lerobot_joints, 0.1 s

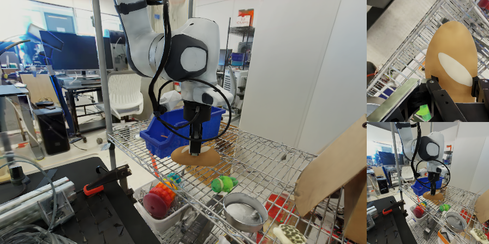R joints 15 30 -4 -127 7 158 46, 539 103 78, 1 2 -100, 65 76 2, 41. Camera 226 -239 352, 58 74 -35, 80 -60 4
{"j1.pos": 15.4, "j2.pos": 30.0, "j3.pos": -4.3, "j4.pos": -126.9, "j5.pos": 7.1, "j6.pos": 157.9, "j7.pos": 45.6, "grip.pos": 46}

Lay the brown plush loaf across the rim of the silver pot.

{"j1.pos": 17.0, "j2.pos": 26.8, "j3.pos": -5.9, "j4.pos": -129.3, "j5.pos": 5.6, "j6.pos": 156.0, "j7.pos": 46.4, "grip.pos": 1}
